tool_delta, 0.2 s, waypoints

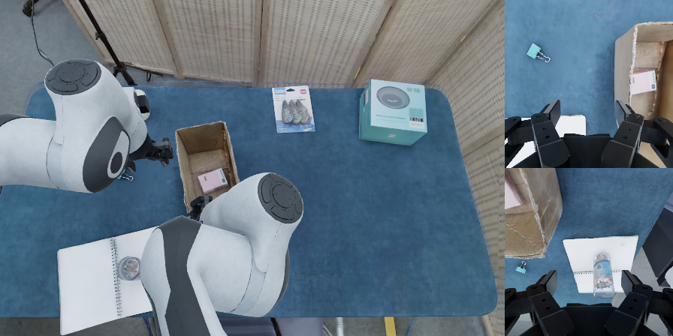R -113 654 84, -48 88 -4, 14 3 -99, 75. L -228 661 257, 0 100 1, 98 0 19, 65. Camera 863, 2 94 35, 100 -2 0

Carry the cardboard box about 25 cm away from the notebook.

R540459487497511499501 L535542504501499495501
